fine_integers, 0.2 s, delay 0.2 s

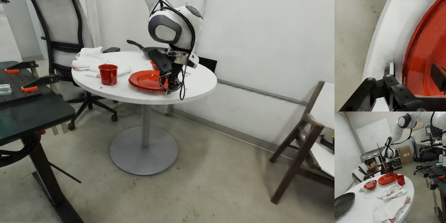R 584 -323 26, 7 31 -95, 28 91 32, 54. Camera 22 -762 341, 69 50 -52, 64 -76 11
58423,-32346,2588,4487,30397,4994,5446

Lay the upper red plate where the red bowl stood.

58630,-32402,2375,4270,30338,4858,5487
